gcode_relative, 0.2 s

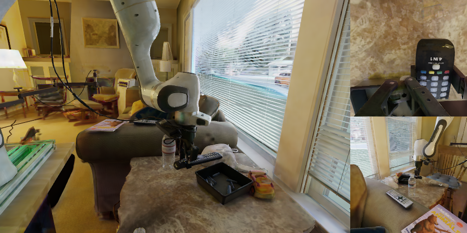R 566 108 114, 2 -1 -100, -22 97 -1, 49. Camera 366 -473 483, 24 93 -28, 97 -25 2

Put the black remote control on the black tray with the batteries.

G91 G1 X18.1 Y-9.1 Z-3.7 A0.2 B-0.2 C1.3 S9.4
